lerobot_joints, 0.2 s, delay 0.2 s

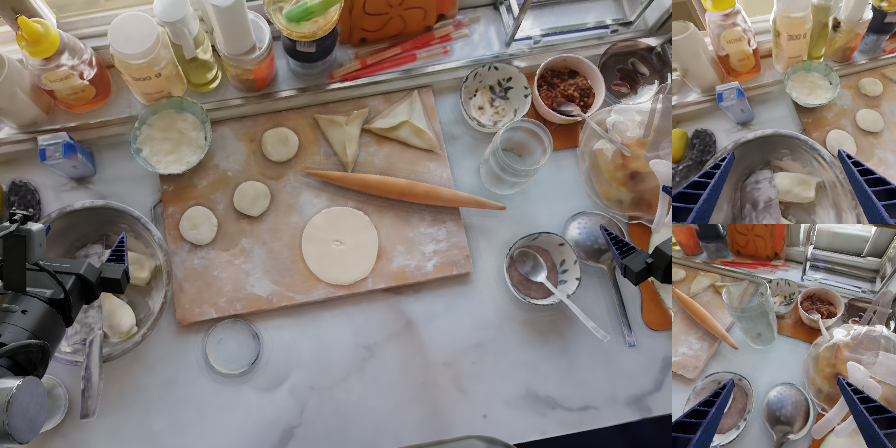R joints 68 -87 -38 -118 20 -14 6, 337 -431 176, 76 28 -59, 36 -93 1, 103. L joints -3 29 23 -127 48 74 101, 437 309 176, 78 -24 -58, -28 -96 2, 103. Camera 201 8 1013, 22 -4 -97, -18 -98 0
{"right_j1.pos": 67.9, "right_j2.pos": -86.7, "right_j3.pos": -38.2, "right_j4.pos": -117.8, "right_j5.pos": 19.9, "right_j6.pos": -13.5, "right_j7.pos": 6.3, "right_grip.pos": 100, "left_j1.pos": -3.3, "left_j2.pos": 29.1, "left_j3.pos": 23.0, "left_j4.pos": -126.7, "left_j5.pos": 48.3, "left_j6.pos": 74.5, "left_j7.pos": 100.9, "left_grip.pos": 100}

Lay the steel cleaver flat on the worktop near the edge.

{"right_j1.pos": 67.9, "right_j2.pos": -86.7, "right_j3.pos": -38.2, "right_j4.pos": -117.8, "right_j5.pos": 19.9, "right_j6.pos": -13.5, "right_j7.pos": 6.3, "right_grip.pos": 100, "left_j1.pos": -5.2, "left_j2.pos": 32.7, "left_j3.pos": 23.7, "left_j4.pos": -126.6, "left_j5.pos": 50.3, "left_j6.pos": 83.0, "left_j7.pos": 95.3, "left_grip.pos": 53}
